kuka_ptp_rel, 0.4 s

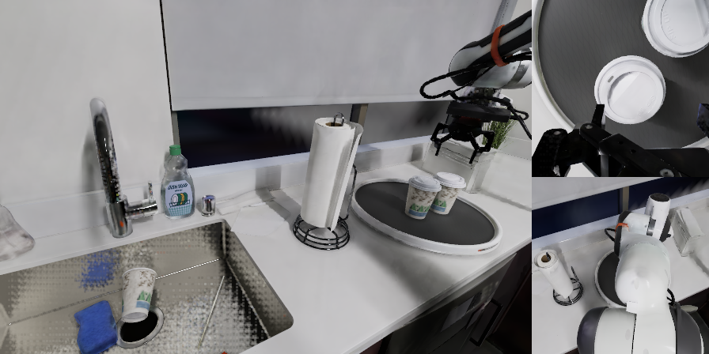R joints -7 25 -22 -91 12 115 27, 615 -281 203, 2 2 -100, 86 51 3, 83. Camera 125 554 450, 85 -35 -40, -37 -93 5

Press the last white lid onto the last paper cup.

PTP_REL {A1 0.05, A2 -0.02, A3 0.07, A4 -0.05, A5 -0.45, A6 0.04, A7 0.23}
GRIP(83.0)
